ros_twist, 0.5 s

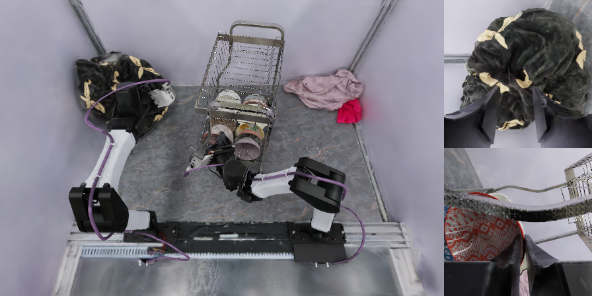R 305 46 209, 91 40 5, 9 -30 95, 4. L 438 331 281, 92 -5 -40, -39 -39 -84, 40. Camera -168 16 955, 49 3 -87, 1 -100 -3

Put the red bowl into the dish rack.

right_twist: {linear: {x: -0.001, y: 0.003, z: -0.020}, angular: {x: -0.09, y: -0.01, z: 0.06}}
right_gripper: {position: 0.000}
left_twist: {linear: {x: 0.000, y: 0.000, z: 0.000}, angular: {x: 0.00, y: 0.00, z: 0.00}}
left_gripper: {position: 0.040}
